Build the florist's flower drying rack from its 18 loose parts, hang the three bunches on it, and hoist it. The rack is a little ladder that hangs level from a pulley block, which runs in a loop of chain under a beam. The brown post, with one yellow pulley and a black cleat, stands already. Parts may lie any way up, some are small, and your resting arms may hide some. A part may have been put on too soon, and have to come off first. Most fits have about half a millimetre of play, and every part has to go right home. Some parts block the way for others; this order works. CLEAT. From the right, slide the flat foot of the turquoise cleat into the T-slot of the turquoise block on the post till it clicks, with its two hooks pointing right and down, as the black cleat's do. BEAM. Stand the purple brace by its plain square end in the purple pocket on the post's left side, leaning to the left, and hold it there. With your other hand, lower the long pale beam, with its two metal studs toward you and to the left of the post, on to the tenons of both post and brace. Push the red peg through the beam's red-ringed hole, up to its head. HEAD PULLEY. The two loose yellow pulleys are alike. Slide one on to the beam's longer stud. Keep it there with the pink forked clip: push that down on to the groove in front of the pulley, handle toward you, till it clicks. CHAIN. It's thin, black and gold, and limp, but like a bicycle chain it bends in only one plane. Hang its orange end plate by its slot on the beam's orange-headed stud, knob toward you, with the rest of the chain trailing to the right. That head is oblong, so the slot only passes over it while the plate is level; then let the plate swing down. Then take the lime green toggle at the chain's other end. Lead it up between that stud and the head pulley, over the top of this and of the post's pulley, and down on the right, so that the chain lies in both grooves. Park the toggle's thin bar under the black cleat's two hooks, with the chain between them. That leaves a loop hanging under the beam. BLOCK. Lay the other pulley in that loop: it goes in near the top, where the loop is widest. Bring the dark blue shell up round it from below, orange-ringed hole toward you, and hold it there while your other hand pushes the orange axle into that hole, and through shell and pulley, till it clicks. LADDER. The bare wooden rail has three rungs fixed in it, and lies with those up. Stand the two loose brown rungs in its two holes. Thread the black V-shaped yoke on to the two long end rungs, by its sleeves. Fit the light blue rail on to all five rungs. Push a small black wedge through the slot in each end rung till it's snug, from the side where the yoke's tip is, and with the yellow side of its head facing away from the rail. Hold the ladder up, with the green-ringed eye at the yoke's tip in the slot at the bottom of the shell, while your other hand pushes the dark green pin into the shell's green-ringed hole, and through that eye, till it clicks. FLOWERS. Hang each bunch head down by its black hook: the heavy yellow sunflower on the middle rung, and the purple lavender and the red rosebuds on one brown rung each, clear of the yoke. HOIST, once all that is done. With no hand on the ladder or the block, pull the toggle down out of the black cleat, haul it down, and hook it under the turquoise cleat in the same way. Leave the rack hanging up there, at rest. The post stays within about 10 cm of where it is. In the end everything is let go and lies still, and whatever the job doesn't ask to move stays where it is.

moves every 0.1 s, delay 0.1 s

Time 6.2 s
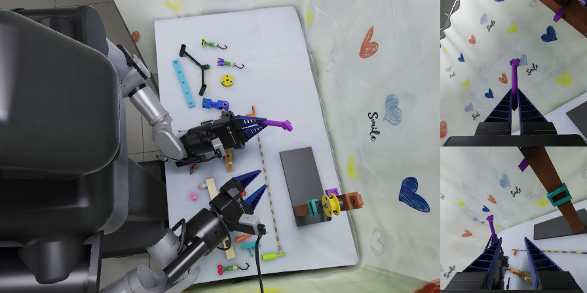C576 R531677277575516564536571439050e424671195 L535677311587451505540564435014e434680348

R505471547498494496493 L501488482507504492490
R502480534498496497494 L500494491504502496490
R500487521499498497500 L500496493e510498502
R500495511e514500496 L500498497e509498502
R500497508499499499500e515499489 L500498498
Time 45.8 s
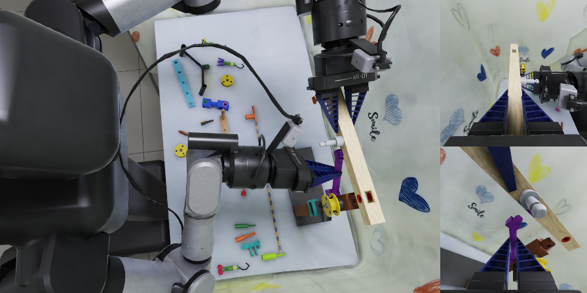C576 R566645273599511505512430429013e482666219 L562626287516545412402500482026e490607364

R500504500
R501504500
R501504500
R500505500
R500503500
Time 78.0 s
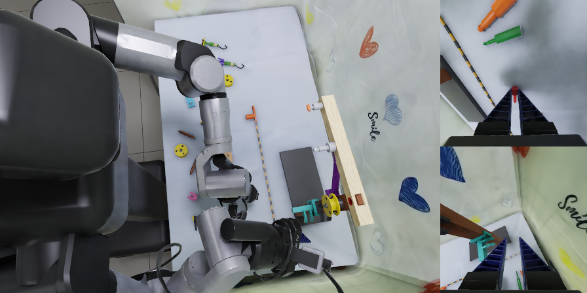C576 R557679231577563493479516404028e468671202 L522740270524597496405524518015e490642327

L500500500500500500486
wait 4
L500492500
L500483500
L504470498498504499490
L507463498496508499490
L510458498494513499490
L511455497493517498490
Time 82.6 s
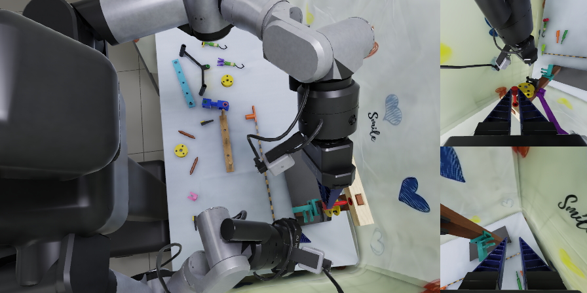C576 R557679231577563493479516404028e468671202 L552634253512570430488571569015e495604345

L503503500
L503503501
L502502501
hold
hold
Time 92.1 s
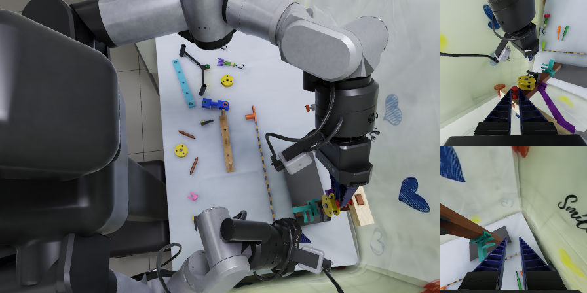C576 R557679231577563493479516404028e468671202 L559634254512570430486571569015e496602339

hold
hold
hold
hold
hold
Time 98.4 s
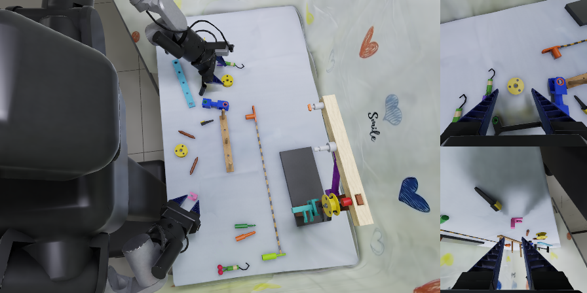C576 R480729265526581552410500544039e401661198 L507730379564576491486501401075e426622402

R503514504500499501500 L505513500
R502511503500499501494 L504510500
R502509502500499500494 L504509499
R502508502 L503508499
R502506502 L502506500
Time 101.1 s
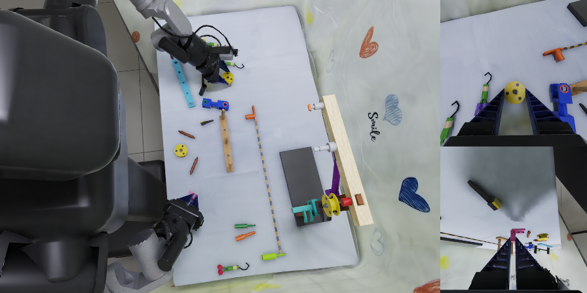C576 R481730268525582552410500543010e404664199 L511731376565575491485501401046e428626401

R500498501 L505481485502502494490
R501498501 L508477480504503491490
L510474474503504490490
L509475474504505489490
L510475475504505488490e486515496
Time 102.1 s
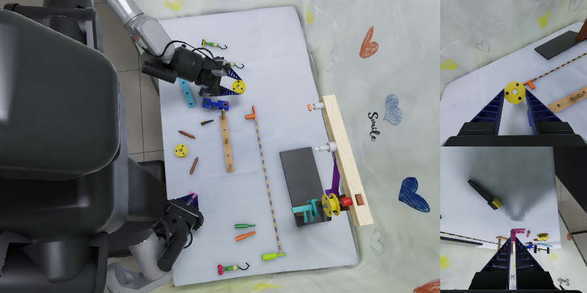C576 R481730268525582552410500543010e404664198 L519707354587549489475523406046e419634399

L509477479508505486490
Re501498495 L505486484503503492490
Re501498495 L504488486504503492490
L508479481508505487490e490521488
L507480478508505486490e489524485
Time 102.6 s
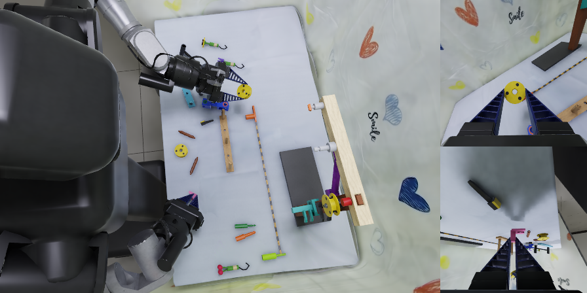C576 R481730268525582552410499543010e405664198 L523698345594532486474538411046e416642395

L509478479508505485490
L508479478509505486490
L509478477509505486490
L510477476508505486490
L509477476508505486490
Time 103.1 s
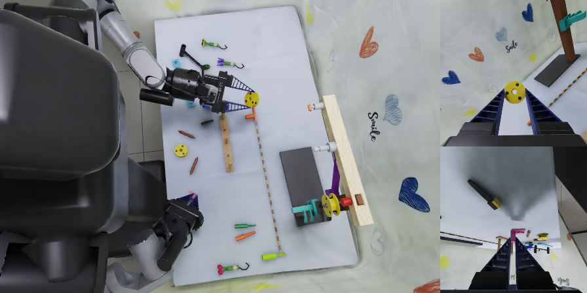C576 R481730268525582552410500543010e405664198 L527685332598508479479558422046e414652388

L506486485505503491490
L506486485505503492490
L508479479507503489490
L508481481506503491490e506512490
L508482482505503492490
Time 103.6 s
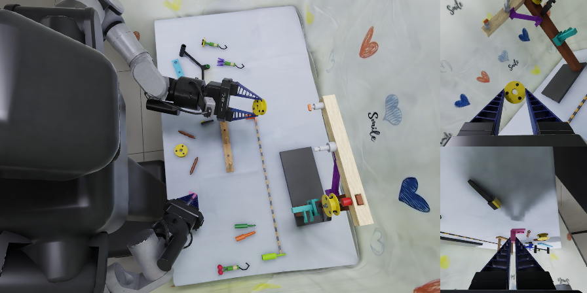C576 R481730268525582552410500543010e405664197 L531675322596492472486570430046e418659384

L509477480506502490490
L509476477506502490490
L508477476505503492490
L509476475505503492490
L509474475505502492490
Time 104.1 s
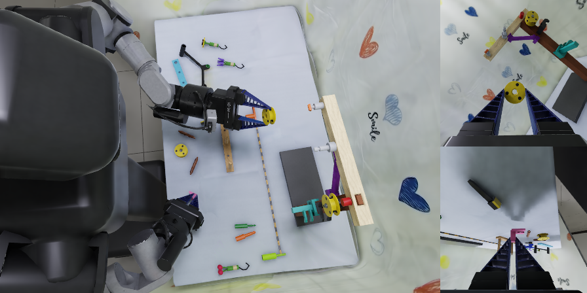C576 R481730268525582552410500543010e405664197 L535664310592480466495579439046e424664379

L505484486503501496490
L505484486501501496490
L508478479503501495490
L509474475504502494490
L504482486501502496490
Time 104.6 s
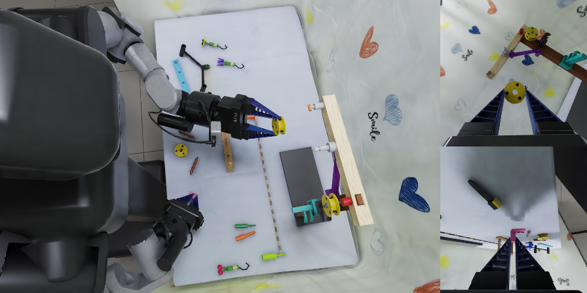C576 R481730268525582552410500543010e405664197 L538654300589474463501583445046e430669373

L505484486501501497490
L508479479503501497490
L508472474502502496490
L504482485501501497490
L504485487501500498490e510504490
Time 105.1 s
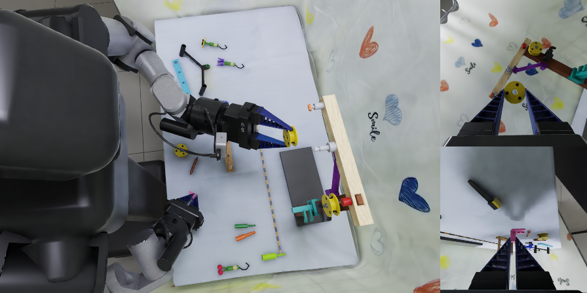C576 R481730268525582552410500543010e405664197 L541644290587470460505585448046e439671368

L506484485501500498490e514504488
L505480485500501497490
L504486488
L504489490501500499490
L503492492
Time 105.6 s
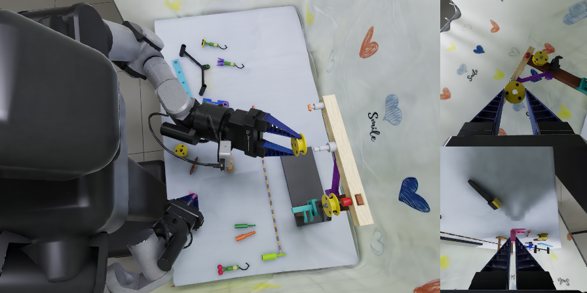C576 R481730268525582552410500543010e405664197 L544637283586469459507586450046e445672364

L502493494
L502495495501500499490
L502494495
L502496496
L501496497
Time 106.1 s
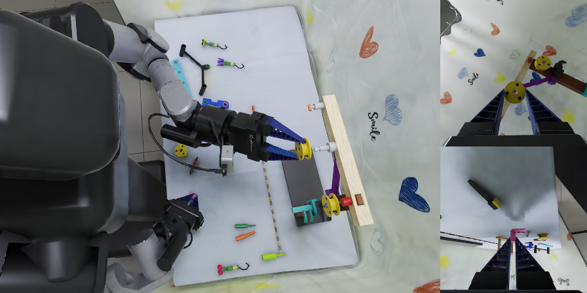C576 R481730268525582552410500543010e405664197 L545634280585468458508587451046e449672362

L501498498
L501497497
L501496497
L501497498
L501498499
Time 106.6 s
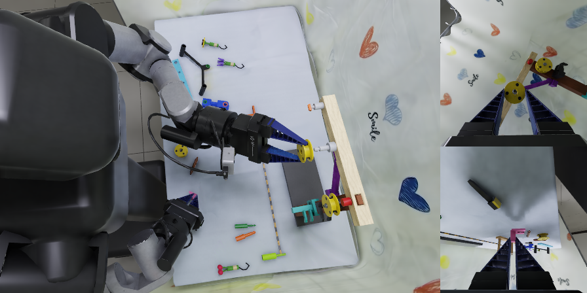C576 R481730268525582552410500543010e405664197 L545633279585468458508587451046e451672361

hold
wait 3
L502500500
L503501500
L504500501
L506499502
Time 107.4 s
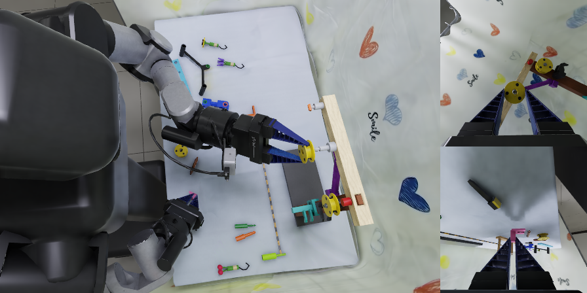C576 R481730268525582552410500543010e405664197 L546633279585468458508587451046e451671361

L506499502
L507500502
L507500501
L507500501
L506500501
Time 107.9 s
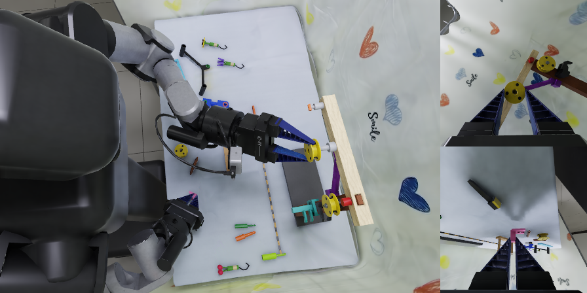C576 R481730268525582552410500543010e405664197 L549633279585468458509587451046e453671360

L506500501
L507500501
L507499502
L507500501
L506500501
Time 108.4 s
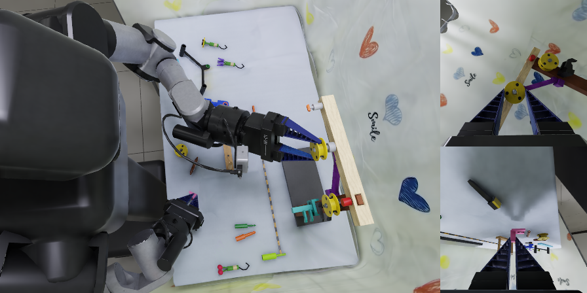C576 R481730268525582552410500543010e405664197 L552633280585468458508587451046e455670360

L505499501
L505499501
L504499501
L504500501
L504500501
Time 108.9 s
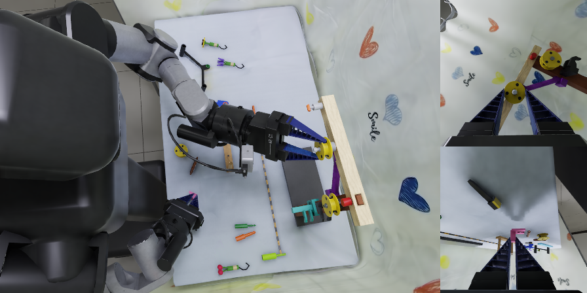C576 R481730268525582552410500543010e405664197 L555633280585468458508587451046e456670360

L504500501
L500500500
L500500500
L499500501
hold
hold
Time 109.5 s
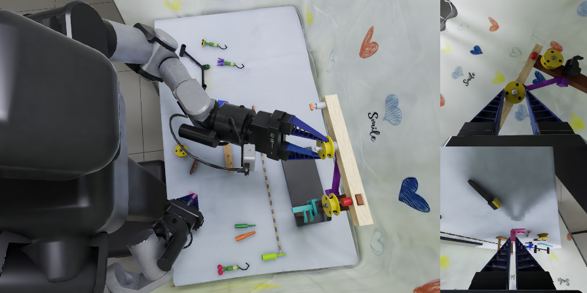C576 R481730268525582552410500543010e405664197 L555632281585468458508586451046e456669360

L499500501500500500516
L499500501500500500516
L500500501500500500511
hold
hold
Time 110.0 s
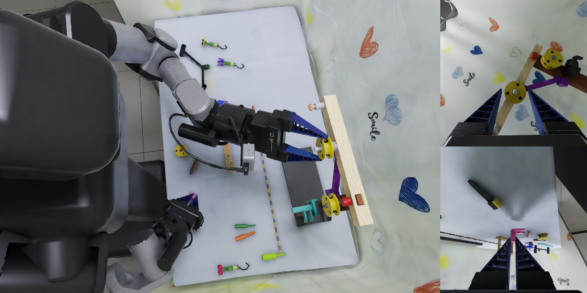C576 R481730268525582552410500543010e406664198 L555632281585468458508586451060e456669360

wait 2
R507491506499498500490
R515481512498495501490
R526467520500491500490 L492502502
R532461522500488499490 L484504503
R534457522501486497490 L478512508499499503500
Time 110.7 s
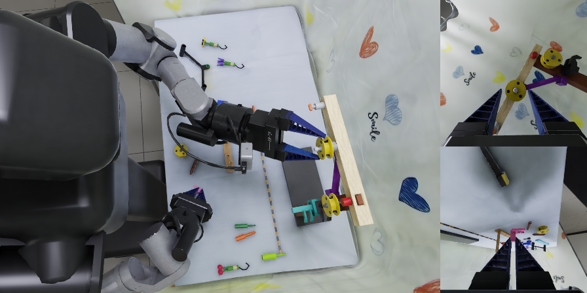C576 R486723272518583552407498536010e416670198 L554633281585468458509586450060e455670361

R532456521503485495490 L475518513498498507500
R531455517507484492490 L481531520494496514500
R529455514509483490490 L487541525491495520500
R528454509511485486490 L489546528490493522500
R526452507514486482490 L489544527489492521500e472506499
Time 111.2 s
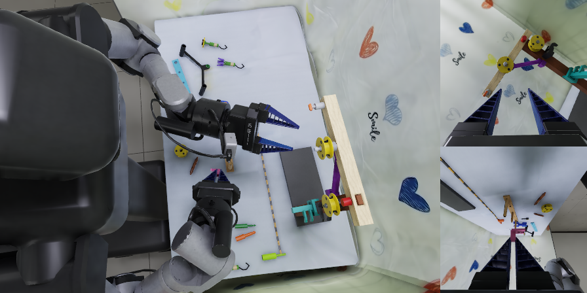C576 R502697283510574566401510505010e448675199 L544649292593486467492581442060e441672366

R525451503515488479490 L489545527488491522500e473507495
R525450500516490476490 L490544528487490522500
R526451497515494473490 L491543527487489521496
R526452495514498472490 L492544527486489521500
R526452496511501472490 L491544527486488521500
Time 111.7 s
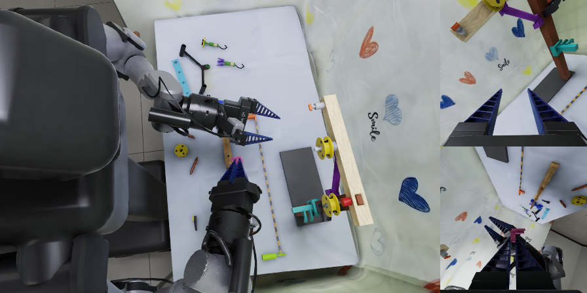C576 R515670285522545586416554494010e452673196 L539674307596521484475557422058e430674364

R527452495509504471490 L491544528487487521500
R528452496506506471490 L492544527486486521500
R529454496503508472490 L492545529487485521500e497506486
R531453497500510472490 L492545529487484522495e501507485
R532454498497511473490 L491545529488484522495
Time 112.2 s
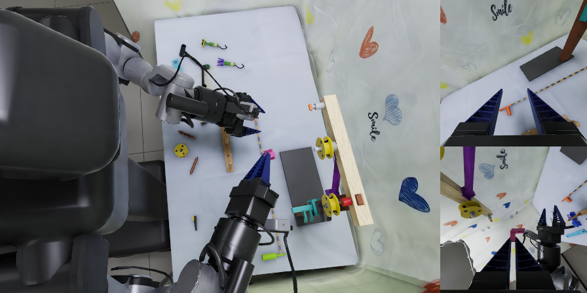C576 R531646282548517586456590507010e453675199 L534699321583556497480525405056e428676361

R532454499495512474490 L492543529489484521500
R533455501493513475490 L492544529490483522500
R522468502495509483490 L491544530492483522500
R510480503497504490490e513495500 L490544529493484522500
R506490501498502494490e508496495 L493531521495488516500
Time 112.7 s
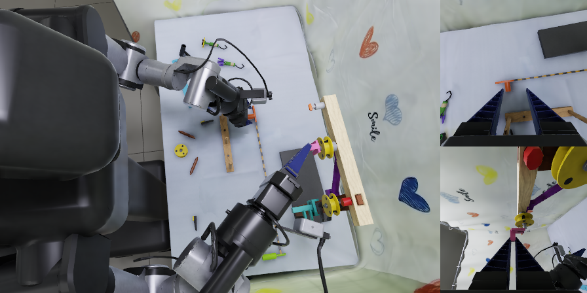C576 R546626281568502573496600502010e463674204 L528723336553585504504502400052e435677357

R504494501499501497490 L497517512497493509500
R503499500 L499509505498497505500
R501501501 L499506503500498503500e506497506
L500502500e503497506
hold
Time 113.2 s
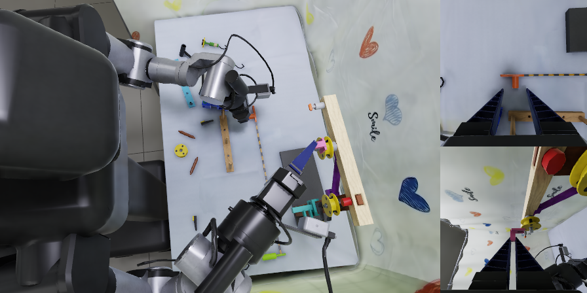C576 R548623282569500572500600500010e466672203 L527730342540591506515500401052e440676357

hold
hold
hold
hold
hold
hold
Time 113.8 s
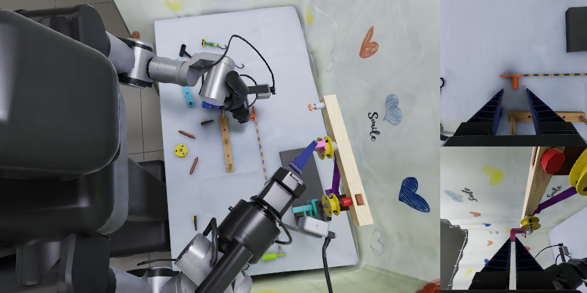C576 R548624282569500572500600500010e465673204 L527730342540591506514500401052e441676357

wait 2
R501502500
R501504500500501500490
R501505501
R500503501
R501503500500501499490
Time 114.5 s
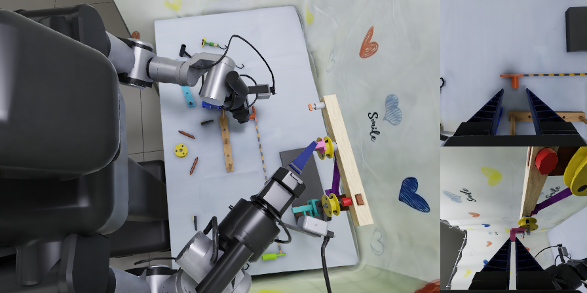C576 R548625282570500571500600500010e464673204 L527730342540591506514500401052e441676357

R501504500
R500504501e497499492
R500502500e499498492
hold
hold
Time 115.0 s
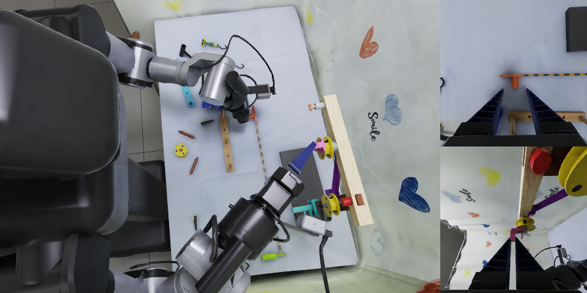C576 R548627282571500571501600500010e463673203 L527730341540591506514500401052e441676357

hold
hold
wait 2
R500502500
R500504500
R500504500
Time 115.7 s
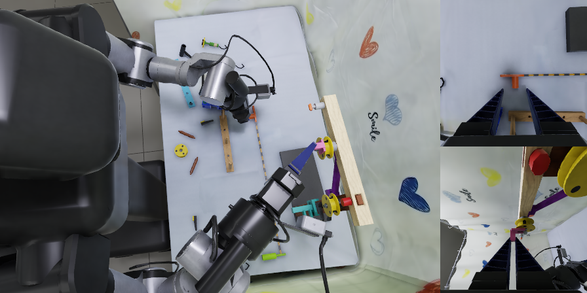C576 R548627282571499571501600500010e463673203 L527730341540591506514500401052e441676357

R500504500
R500504501
R500504501
R500504500
R500505500
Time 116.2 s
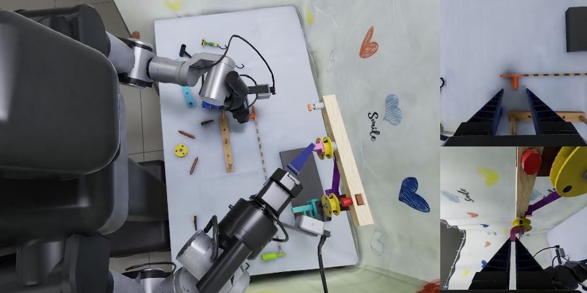C576 R548629282571499571501600500010e461674202 L527730341540591506514500401052e441676357

R500504500
R501504500
R501503500
R500504500e498499495
R500504500e498499495
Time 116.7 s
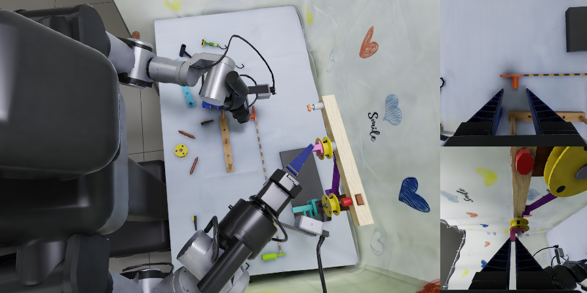C576 R548631282571499571501600500010e460674202 L527730341540591506514500401052e441676357

R500505500
R501504500
R501504500
R500504500
R500504500
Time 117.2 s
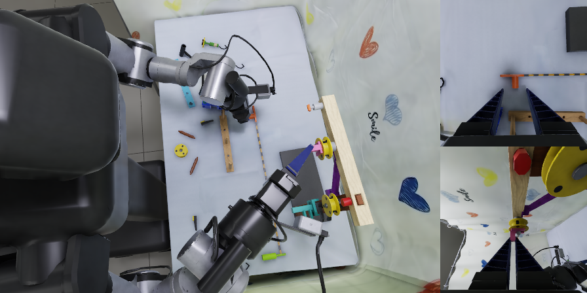C576 R548631282571498571501600501010e459674201 L527730341540591506514500401052e441676358

R500504500
R500504500
R500504500
R500504500
R501504500
R501504500 Le502494514
R500504500 Le506487526
R500504500 L501500502e509483530
R501504500 Le510481530
R501504500 L498501502e513477532
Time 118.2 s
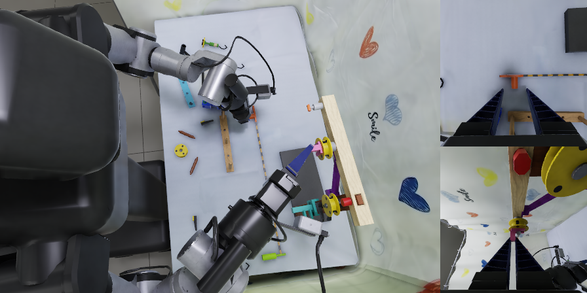C576 R548631282571498571502600501010e459674201 L527730341540591506514500401052e443672364

R500504500 L497501502e515472534
R500504500 L497501503e517469533
R501504500 L497502503e519467531
R501504500 L496503504e520464530
R500504500 L495503506e521462527
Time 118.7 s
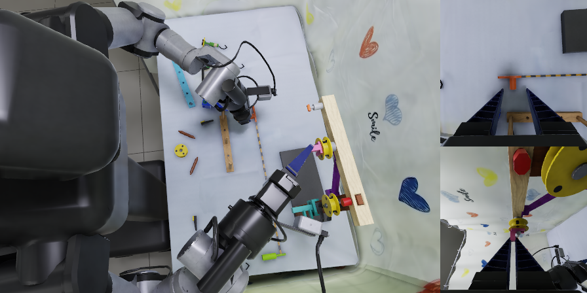C576 R548631282571498571502600501010e459674201 L528730340541591505513500401052e450661376

R500504500 L495502508e522460524
R501504500 L496502507e523459521
R501504500 L496502507e524458517
R500504500 L496502509e524457514
R500504500 L496501510e524456511
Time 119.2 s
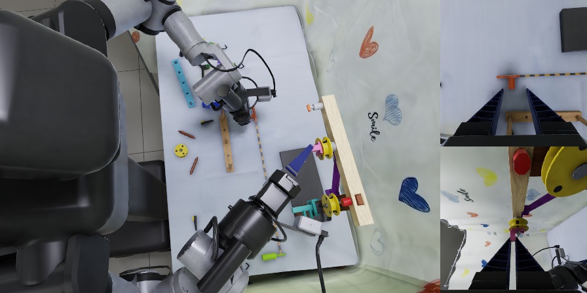C576 R548631282571498571502600501010e459674201 L527730339541591505512500401052e460648383

R501504500 L497501509e525456507
R501504500 L497501509e525456503
R500504500 L498501510e525456499
R500504500 L498500511
R501504500 L498500510
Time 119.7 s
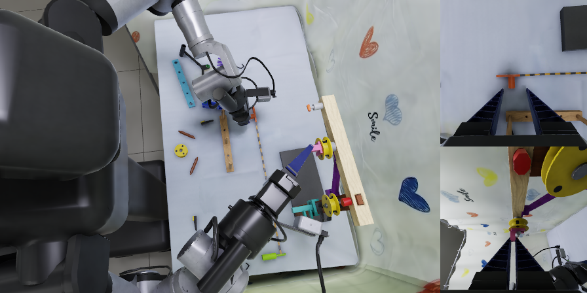C576 R548631282571498571502600501010e459674201 L527730340541591505512500401052e469635384

R501504500 L498501506e510481499
R500504500 L499500503e509483499
R500504500 L498500505
R501504500 L498501503
R501504500
